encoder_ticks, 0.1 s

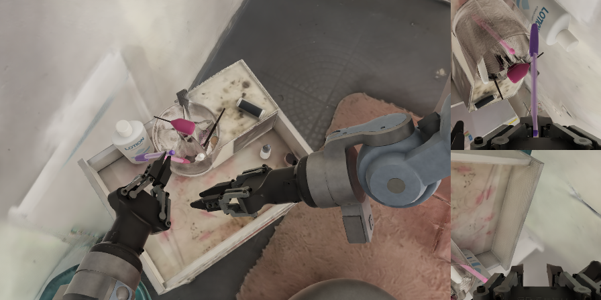R joints -145 -53 71 110 -39 -20 1, 472 27 231, 48 68 -56, -24 71 66, 28. L joints 46 -62 -11 -98 -166 -7 -48, 553 34 254, 53 -72 -45, 80 25 54, 7. Camera 366 63 876, 22 -17 -96, -61 -79 0
403,1444,2860,3297,1610,1819,2062,28,2572,1343,1924,928,155,1972,1497,7

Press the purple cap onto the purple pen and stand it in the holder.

399,1446,2864,3297,1607,1819,2061,28,2558,1248,1838,973,158,1930,1408,0
